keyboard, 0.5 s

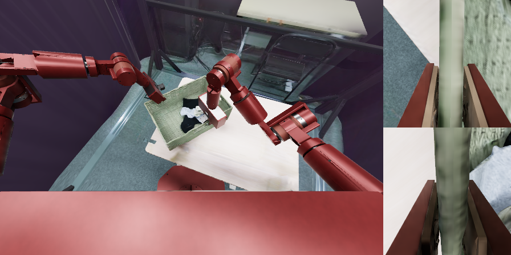R 94 569 308, 8 100 4, -52 1 86, 9. L -156 569 455, 32 93 19, 51 -1 -86, 10. Base. Head 0 64. Camera 701, 0 90 44, 100 0 0

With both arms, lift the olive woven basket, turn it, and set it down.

R> d11 w23 q8 x9 L> a8 s15 q9 x10
